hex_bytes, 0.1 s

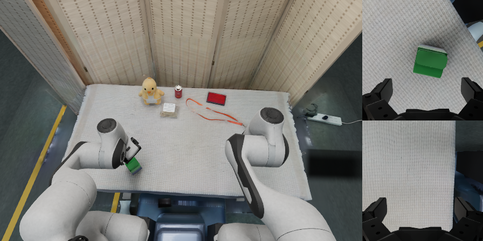R 280 843 312, 1 100 0, -7 0 -100, 85. L -255 962 341, 2 100 0, -60 1 -80, 85. Camera 1147, 1 87 49, 100 -1 0

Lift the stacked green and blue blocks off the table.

8008008008008008000007F880484780080185F004
